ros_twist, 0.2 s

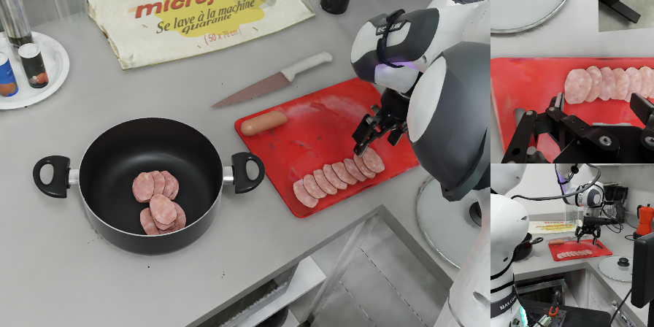R 600 -175 65, -9 12 -99, -43 89 14, 87. Camera 9 199 857, 57 -12 -81, -6 -99 10

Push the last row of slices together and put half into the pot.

twist: {linear: {x: -0.001, y: 0.002, z: 0.001}, angular: {x: 0.00, y: 0.00, z: -0.03}}
gripper: {position: 0.088}
